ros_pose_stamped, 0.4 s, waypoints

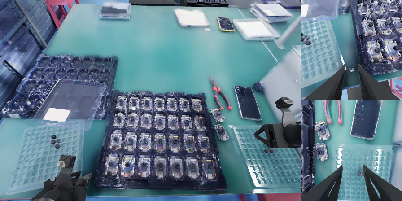R 491 -424 65, 35 3 -94, 4 -100 -2, 51. L 382 165 33, 59 -11 -80, -18 -98 1, 33. Camera 330 -21 518, 55 -4 -83, -2 -100 3
right_pose: {position: {x: 0.4909, y: -0.4240, z: 0.0653}, orientation: {x: -0.984, y: -0.016, z: -0.176, w: 0.013}}
right_gripper: {position: 0.0510}
left_pose: {position: {x: 0.3818, y: 0.1648, z: 0.0329}, orientation: {x: 0.945, y: -0.086, z: 0.313, w: 0.031}}
left_gripper: {position: 0.0326}

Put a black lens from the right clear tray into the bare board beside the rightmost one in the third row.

right_pose: {position: {x: 0.4907, y: -0.4238, z: 0.0652}, orientation: {x: -0.984, y: -0.016, z: -0.176, w: 0.013}}
right_gripper: {position: 0.0519}
left_pose: {position: {x: 0.3790, y: 0.1667, z: 0.0280}, orientation: {x: 0.948, y: -0.083, z: 0.306, w: 0.029}}
left_gripper: {position: 0.0341}
